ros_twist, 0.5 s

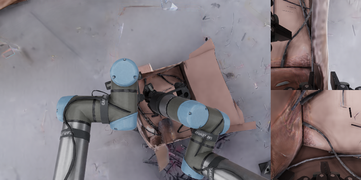R 468 61 106, 29 42 -86, -94 -6 -34, 0. L 538 124 116, -3 16 -99, -4 99 16, 29. Camera 464 15 1062, 4 8 -100, -27 -96 -8

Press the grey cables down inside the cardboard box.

right_twist: {linear: {x: 0.009, y: 0.051, z: -0.065}, angular: {x: -0.01, y: -0.13, z: 0.00}}
right_gripper: {position: 0.000}
left_twist: {linear: {x: 0.000, y: 0.000, z: 0.000}, angular: {x: 0.00, y: 0.00, z: 0.00}}
left_gripper: {position: 0.030}
